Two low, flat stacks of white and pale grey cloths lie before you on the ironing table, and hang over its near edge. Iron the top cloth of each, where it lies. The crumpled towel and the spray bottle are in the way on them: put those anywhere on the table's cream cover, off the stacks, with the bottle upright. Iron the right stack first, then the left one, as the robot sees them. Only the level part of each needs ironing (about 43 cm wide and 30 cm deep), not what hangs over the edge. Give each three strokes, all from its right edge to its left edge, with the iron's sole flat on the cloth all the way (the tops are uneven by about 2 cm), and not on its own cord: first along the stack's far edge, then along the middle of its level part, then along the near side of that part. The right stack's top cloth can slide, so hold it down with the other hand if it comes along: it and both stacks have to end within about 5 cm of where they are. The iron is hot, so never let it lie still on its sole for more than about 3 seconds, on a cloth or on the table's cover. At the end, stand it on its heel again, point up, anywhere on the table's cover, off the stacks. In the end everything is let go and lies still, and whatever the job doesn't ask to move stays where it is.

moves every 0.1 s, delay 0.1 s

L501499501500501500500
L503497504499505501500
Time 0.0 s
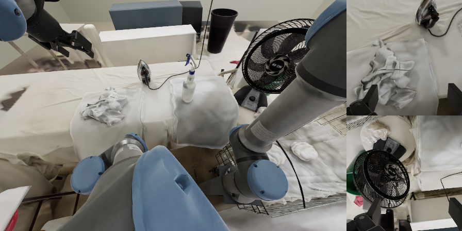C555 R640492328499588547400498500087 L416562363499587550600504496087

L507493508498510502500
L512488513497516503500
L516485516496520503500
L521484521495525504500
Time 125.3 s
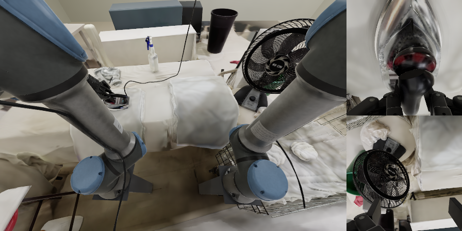C555 R640492328499588547400498500087 L404640385543589513491490599030

L482499498500499501490
L482499498
L483499498
L487499499500500501490
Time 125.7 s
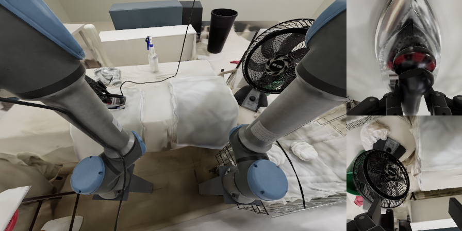C555 R640492328499588547400498500087 L398640384542590514490490599030

L488500499
L486500499
L481499498500500502490
L482499498
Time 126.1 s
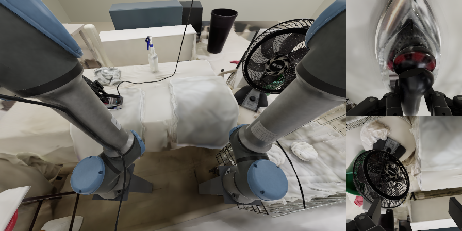C555 R640492328499588547400498500087 L393640384542590514490489599030

L483499498
L482499498
L483499498500500501490
L482499498
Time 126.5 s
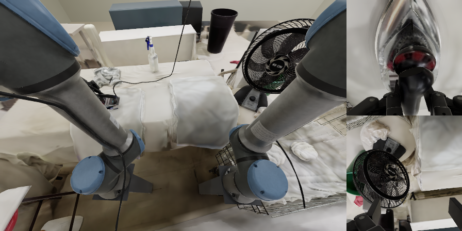C555 R640492328499588547400498500087 L387639384540591514491489599030

L487499498
L486500498
L487500498
L483499498
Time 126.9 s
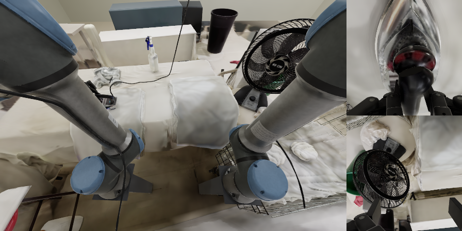C555 R640492328499588547400498500087 L382639383540591514491489599030

L483499498500499501490
L482499498
L482500498
L482499498
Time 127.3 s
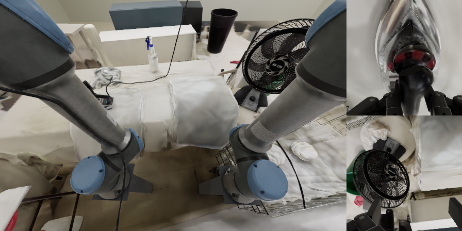C555 R640492328499588547400498500087 L376639382539591514490489599030

L483500498
L487500498
L487500498
L485501497
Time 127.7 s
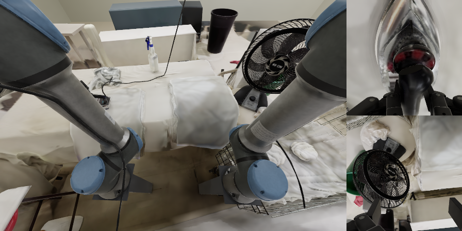C555 R640492328499588547400498500087 L371639382539591514490489599030

L482501497500499499490
L482501497
L483501497
L482501497500500499490
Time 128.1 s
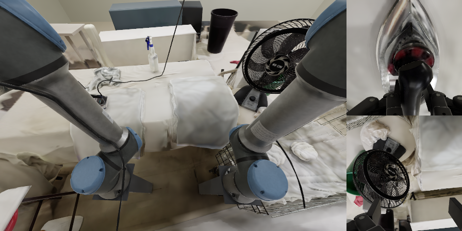C555 R640492328499588547400498500087 L366639381539591515489489599030

L482501497
L482500498500500498490
L488500499
L488500499
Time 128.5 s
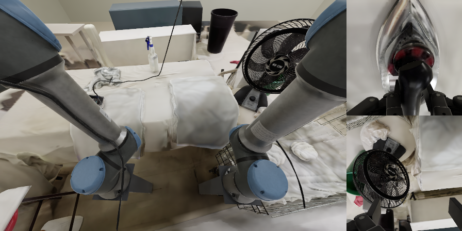C555 R640492328499588547400498500087 L360639381541590515489489599030

L487501498
L482501498
L483501497
L483500498500500499490
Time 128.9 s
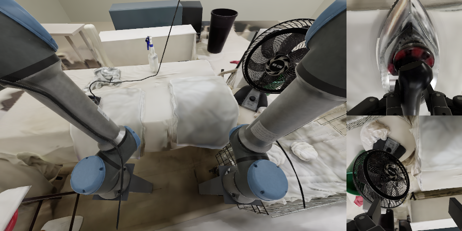C555 R640492328499588547400498500087 L355639380541590515489489599030

L483500497
L482501498
L483501498
L488501498
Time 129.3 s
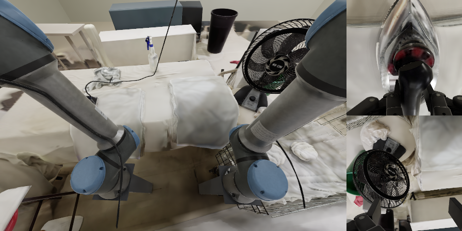C555 R640492328499588547400498500087 L349639380542590515489489599030

L488501498
L487501497
L482501497
L483501497
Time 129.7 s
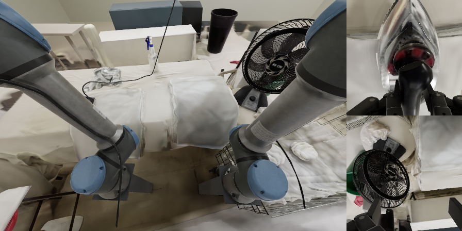C555 R640492328499588547400498500087 L344639379542590515489489599030

L483501498
L483501498
L482501497
L482501497
